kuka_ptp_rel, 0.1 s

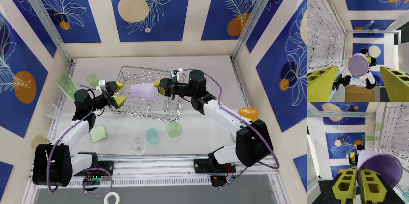R joints 26 77 50 20 -48 86, 298 -19 291, 26 96 -9, -3 -8 -100, 6. L joints -4 66 28 37 57 -89, 296 137 252, 49 -87 -1, 1 -1 100, 92. Camera -191 -7 950, 52 0 -85, -2 -100 -1

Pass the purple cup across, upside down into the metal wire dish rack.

R: PTP_REL {A1 0.02, A2 -0.09, A3 0.15, A4 -0.50, A5 0.01, A6 -0.16}
R: GRIP(0.0)
L: GRIP(93.0)
